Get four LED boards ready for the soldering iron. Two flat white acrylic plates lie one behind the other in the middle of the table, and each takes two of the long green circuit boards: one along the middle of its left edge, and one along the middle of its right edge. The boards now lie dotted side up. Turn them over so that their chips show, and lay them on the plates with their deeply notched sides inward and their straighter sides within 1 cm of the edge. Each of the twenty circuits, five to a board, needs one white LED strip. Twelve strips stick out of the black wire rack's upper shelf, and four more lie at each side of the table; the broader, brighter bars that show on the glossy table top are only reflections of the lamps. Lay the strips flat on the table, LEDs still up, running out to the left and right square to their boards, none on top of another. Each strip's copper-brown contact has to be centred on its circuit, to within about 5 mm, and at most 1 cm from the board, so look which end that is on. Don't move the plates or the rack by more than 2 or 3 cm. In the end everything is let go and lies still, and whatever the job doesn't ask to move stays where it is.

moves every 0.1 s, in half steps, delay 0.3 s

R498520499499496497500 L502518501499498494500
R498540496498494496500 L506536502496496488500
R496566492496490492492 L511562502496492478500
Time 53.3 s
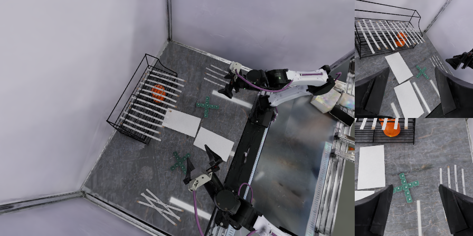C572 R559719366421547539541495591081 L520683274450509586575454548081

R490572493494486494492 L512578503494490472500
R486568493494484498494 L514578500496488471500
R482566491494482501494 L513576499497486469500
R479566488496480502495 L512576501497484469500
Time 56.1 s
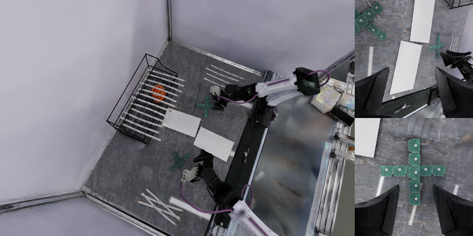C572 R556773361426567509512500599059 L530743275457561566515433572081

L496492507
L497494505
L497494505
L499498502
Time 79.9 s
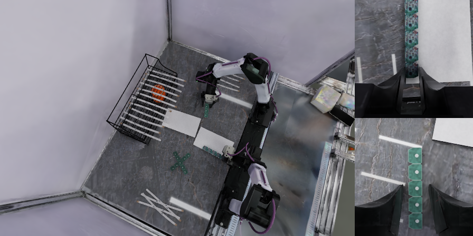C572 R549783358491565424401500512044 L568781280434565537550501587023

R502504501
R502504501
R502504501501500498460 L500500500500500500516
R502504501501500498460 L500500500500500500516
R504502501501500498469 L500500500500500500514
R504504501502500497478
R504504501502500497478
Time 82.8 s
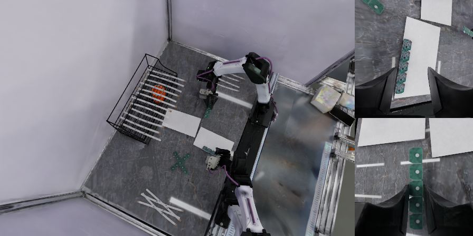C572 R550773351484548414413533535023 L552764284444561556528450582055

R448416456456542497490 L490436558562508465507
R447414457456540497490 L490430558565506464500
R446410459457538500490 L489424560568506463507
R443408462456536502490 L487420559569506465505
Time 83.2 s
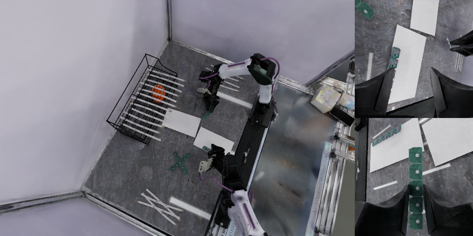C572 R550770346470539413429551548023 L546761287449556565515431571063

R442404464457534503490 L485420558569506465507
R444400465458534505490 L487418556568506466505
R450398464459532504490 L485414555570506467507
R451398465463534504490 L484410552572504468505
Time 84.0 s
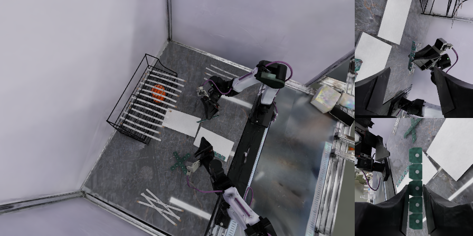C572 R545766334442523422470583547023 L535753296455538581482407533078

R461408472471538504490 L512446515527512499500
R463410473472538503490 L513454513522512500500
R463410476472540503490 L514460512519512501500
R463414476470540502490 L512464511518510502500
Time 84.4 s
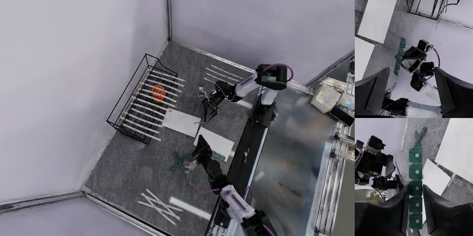C572 R542762329431520431489592538023 L533748299455529585475405519080

R466416475468540501490 L511468509515510503500
R466418475468540501490 L508476506511508502500
R468416476467542499490 L505486503506506502500
R470418480469540499490 L503494502
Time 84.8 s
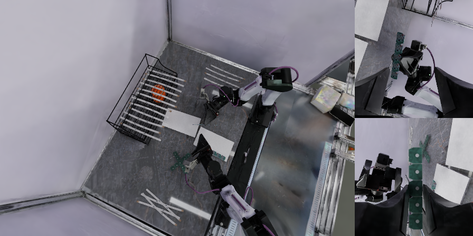C572 R540759324421521442506596526023 L533746300457524587475404515080

R473426489476532503490
R477434494479528503490
R477438494481526504490 L498504499
R480436487481522504490 L498504499
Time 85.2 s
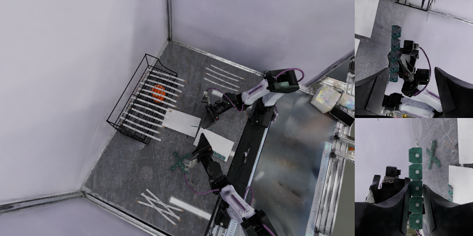C572 R537755319414522454519597512023 L534743301460520589477403511080

R481428485482520509490 L498504499
R478424486482520509490 L498504499
R476420486481520511490 L498504499
R477418487484514516490 L498504499
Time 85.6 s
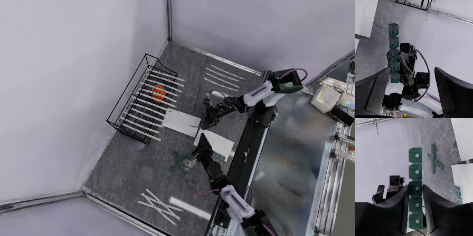C572 R536755318411528464529596501023 L534743301460520589477403511080

R475416491488508521490
R476414493492504523490
R475412491493500524490
R477410487494498527490
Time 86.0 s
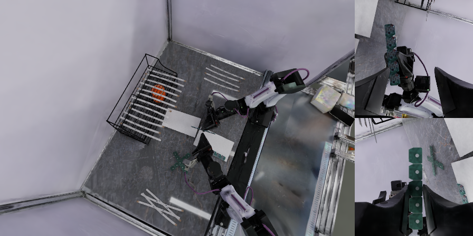C572 R537756316410532471535593494023 L534743301460520589477403511080

R477410487494498527490
R482418488495498526490
R489444491497498519490
R496474495498498511490
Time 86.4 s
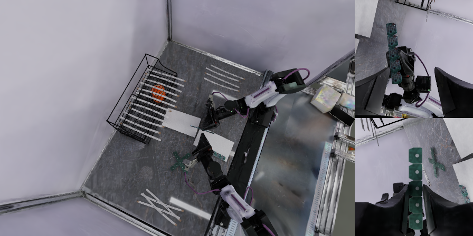C572 R535754317409531472534594492023 L534743301460520589477403511080

R499494497
hold
R501506498
R501508498
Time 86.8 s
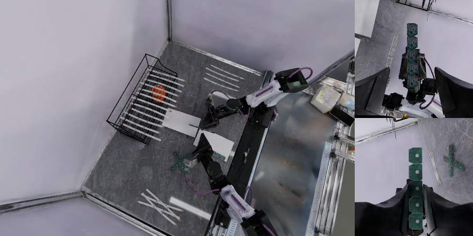C572 R533745316407521471525596490023 L534743301460521589476404512080

R501508498
R501510498
R500510500
R501510498
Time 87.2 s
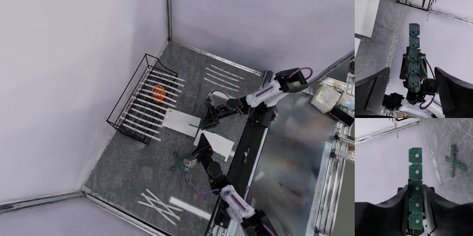C572 R533744316406520471524597489023 L534743301460521589476404512080

R501510498
R501506498
R503504499
hold
hold
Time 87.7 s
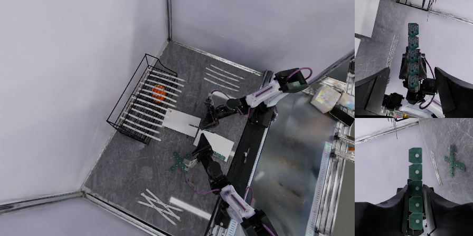C572 R533745315406520471524596489023 L534743301460521589476404512080

L504498505
L505498511
L510498521
L512496529501500503500
L513488528
L509474530507500504500
L502462530510498507500
L502460530510498507500
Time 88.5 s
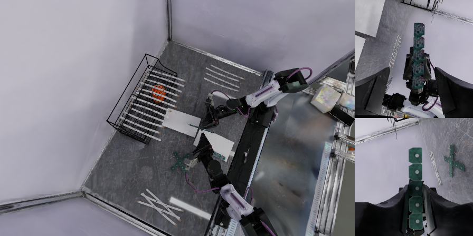C572 R533745315406520471524596490023 L536747302461525589475404516080

L503462531511498505500
L502462530511498505500
L502462533511498505500
L502462533511500505500
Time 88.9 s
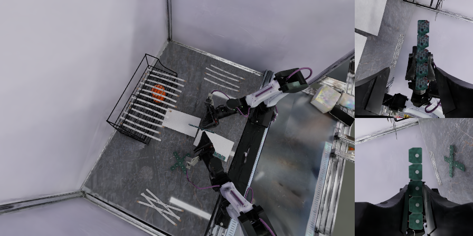C572 R533745315406520471524596490023 L537748304461526588476405517080

L503460531514500504500
L501460527514500504500
L502460523512498503500
L501458520512498503500
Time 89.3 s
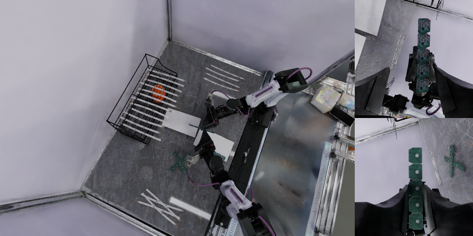C572 R533745315406520471524596490023 L538748306461526588476404518080

L499458519512498503500
L499460519512500503500
L498460518512500503500
L500464514511500502500
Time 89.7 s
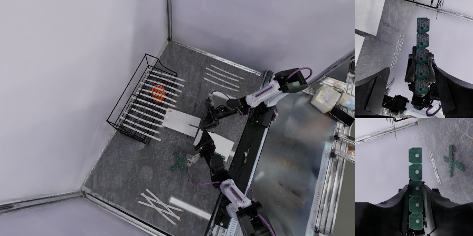C572 R533746316407521471525596490023 L538748307460526588477404517080

L501476510508500503500
L502490504
hold
hold
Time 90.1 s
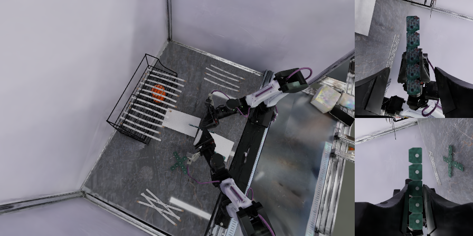C572 R533746316407521471525596490023 L538744309460522589478403513080

hold
hold
hold
L500502500500500500460
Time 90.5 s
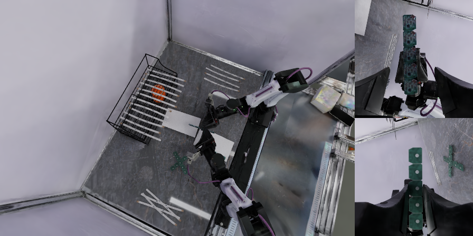C572 R533746316407521471525596490023 L538743309460520589478403512080

L500502500498500499460
L500504500498500499460
L501504498498500499460
L500504500498500499462
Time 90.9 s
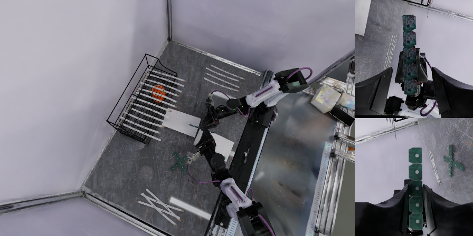C572 R533746316407521471525596490023 L538743309460520589478403512056

L498500499500500500477
L498500499500500500477
L500500500500500500477
hold
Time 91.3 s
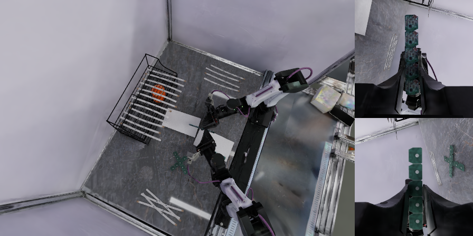C572 R533745316406520471524596490023 L538743309460521589478403512023

hold
R498502499501500498528
R500504500501500498528
R498502499501500498525
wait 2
R497496501
R498494499
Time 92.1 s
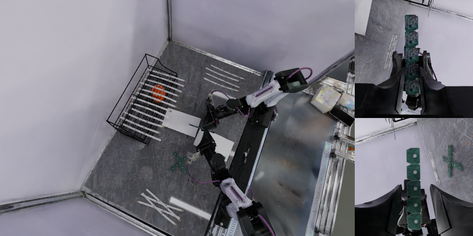C572 R533746316407522471525596490050 L538743309460521589478403512023

R502494508 L498500496
R505494518 L497500493
R515494534502500501506 L495500489
R525496548504498501506 L494502487
R537502556516496494505 L490506486492502504490
R544506549529494488500 L486514488484502509490
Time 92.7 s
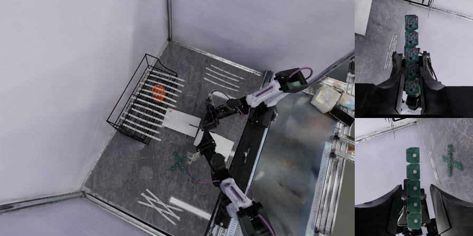C572 R534746316407521471525596490050 L538743309460521589478403512023

R553510540541490482500 L482526498473506515490
R557520538548488475500 L480534508461508522490
R557530541553488471500 L476540515453510527490
R553528543556488470500 L474556517445510528490
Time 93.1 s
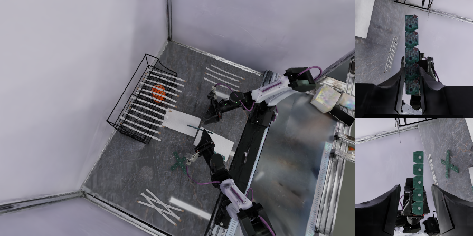C572 R538742324406522473524597497055 L536743308458522588479403514023

R556526542556488470500 L475574512438508528490
R557524545557488468500 L473580508435508529490
R560522547557488468500 L469576506436506532490
R560520550559490470500 L468572505436506532490
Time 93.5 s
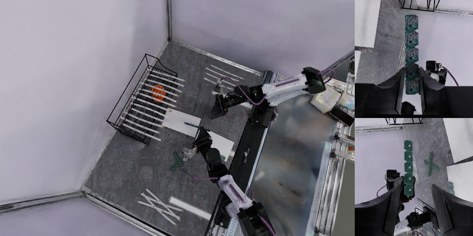C572 R546741330410536476531593522055 L532744312458530586491405529023

R554520546549492473500 L469572503436506532490
R546518543544494477500 L470570502436506532490
R528518533528498483500 L476570501436508532490
R515512527519502489500 L474568499436508532490
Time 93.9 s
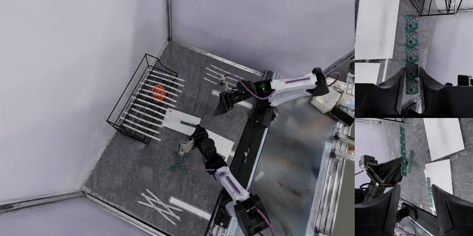C572 R554741335416550480537581546055 L527750316455545577504415552023

R506506521512504493500 L472566498434506533490
R498496518507506497500 L471564497434506533490
R494492516504506501500 L470564494434506533490
R493488514503506502500 L470562492434506533490
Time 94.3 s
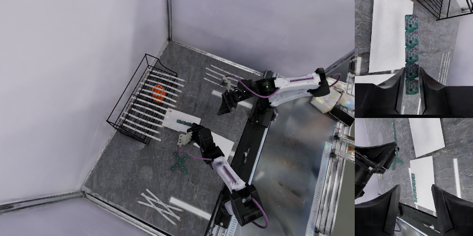C572 R559744337421559484541570558055 L523757320450556566517431571023

R492488512502506501500 L468560491434506533490
R494494508 L469556489436504532490
R497498505 L478544483447504525490
R499504502 L480538479452502521490
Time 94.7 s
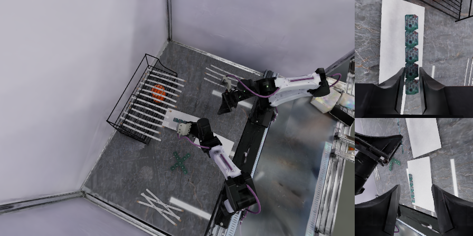C572 R559744339421560486542569559055 L518763324443562553528453584023

R500506500 L482534476458502520490
R501504498 L483530482462502518490
L488530482463502516490
L492528480467502514490
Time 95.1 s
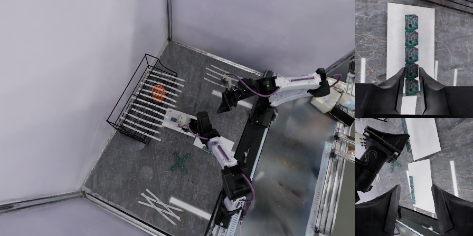C572 R558743340421560488542569559055 L515768326437565542533474591023

L491524482468502512490
L489524483468502512490
L489524483468502512490
L493522481473502511490
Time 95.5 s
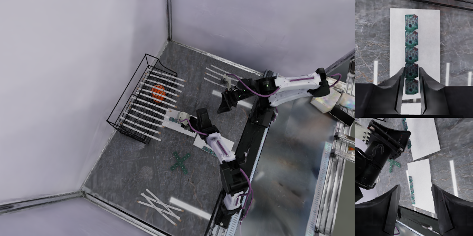C572 R558743340421560488543568559055 L513770327433565536536485592023

L499520476477500506490
L499514476482500505490
L498512477483500503490
L500512478485500504490
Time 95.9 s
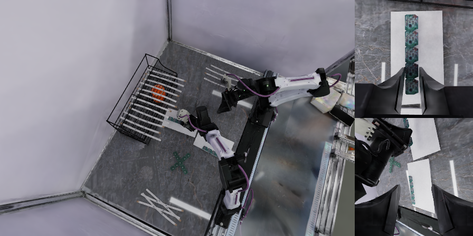C572 R558743340421560488543568559055 L511772328431565532537493593023

L500512478485500504490
L501512481486500503490
L502512487490500501490
L501510491493500500490
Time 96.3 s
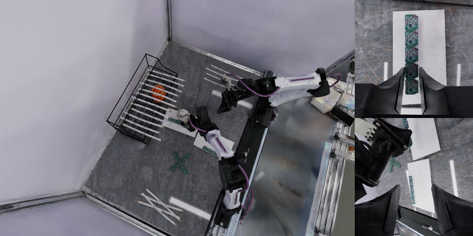C572 R558743340421560488543568559055 L511772327430565531537496593023

L502504497
L500498500
L499496504
L499496504
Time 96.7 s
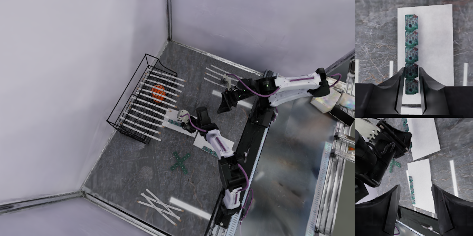C572 R558743340421560488543568559055 L511774325430566527537502593023

L499496504
L501496503
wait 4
L497504493
L494512484
L493520478
L492528473
L492528468
L491520474503502499490
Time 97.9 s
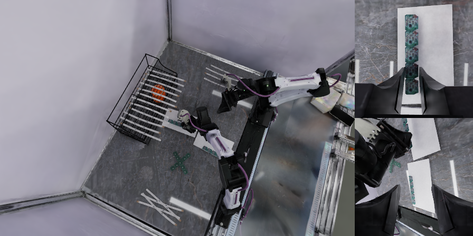C572 R558743340421560488543569559055 L511774325430566527537502593023

L490512479
L489510483
L492510487
L495508489
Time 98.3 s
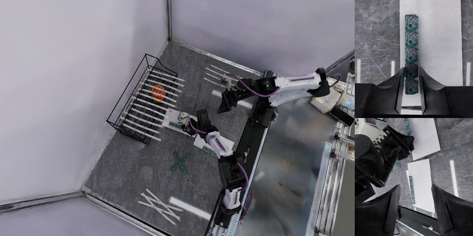C572 R558743340421560488543569559055 L512778322430566527538503593023

L496512488
L496512488
L494512487
L496512485
